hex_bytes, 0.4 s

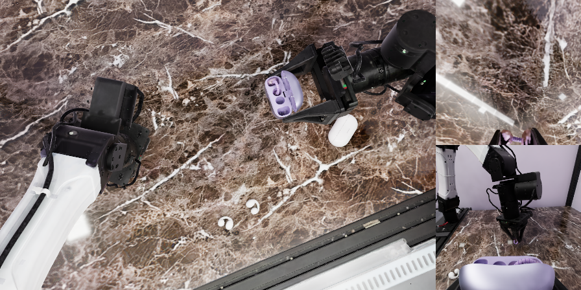R 98 575 185, -95 3 -30, -30 1 95, 64. L -157 726 132, 1 98 18, 40 -17 90, 28. Camera 757, 0 98 19, 100 0 0

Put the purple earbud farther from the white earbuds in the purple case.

800800800800800800C108098077E06FBA8FA7EC04
